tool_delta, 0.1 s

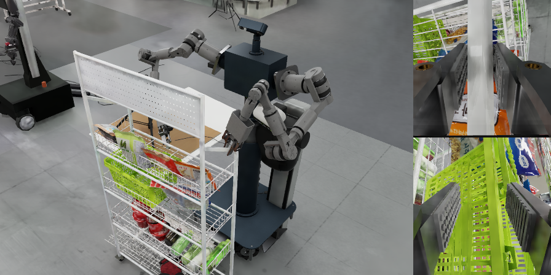R -224 1246 1753, 20 29 -93, -31 -88 -34, 38. L 91 981 1338, -27 94 21, 62 33 -71, 20. Camera 1192, 0 56 83, 100 0 0

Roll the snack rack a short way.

R500500500500500500502 L494489506500501504487
